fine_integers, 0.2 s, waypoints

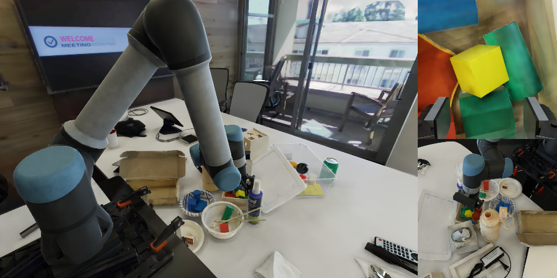R 541 -90 70, 16 -5 -98, 43 -89 12, 48. Camera -10 -479 645, 62 64 -44, 71 -70 -2
54074,-9015,6971,29622,6926,2254,4810

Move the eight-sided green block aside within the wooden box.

54208,-9006,6517,29607,6921,2262,4821
